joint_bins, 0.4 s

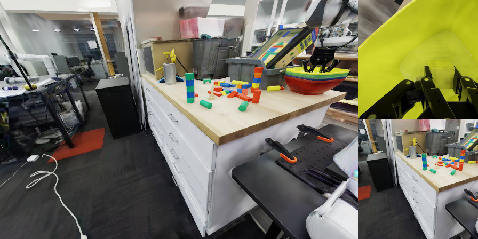R joints -29 6 -19 -134 4 139 3, 338 -378 76, -2 2 -100, 82 57 -1, 29. Camera -9 534 249, 81 -34 -47, -41 -91 -6

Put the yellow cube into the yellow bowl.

128 130 128 128 129 129 127 164
